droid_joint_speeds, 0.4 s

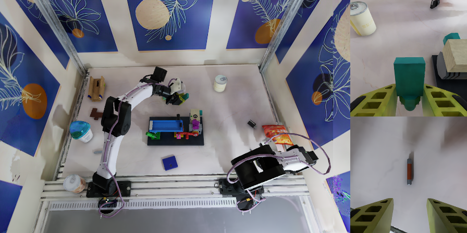R joints -74 66 33 -61 -30 -97, 118 -416 51, 46 19 -87, 38 -93 0, 37. L joints -26 134 110 -33 49 51, 438 -54 102, -2 -83 -56, -100 2 1, 25. Camera -169 -15 949, 51 1 -86, -2 -100 -2

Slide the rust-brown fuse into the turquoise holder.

[0.11, 0.02, -0.10, 0.26, -0.01, 0.18, 0.60, 0.00, -0.01, -0.01, 0.00, 0.00, 0.00, 1.00]
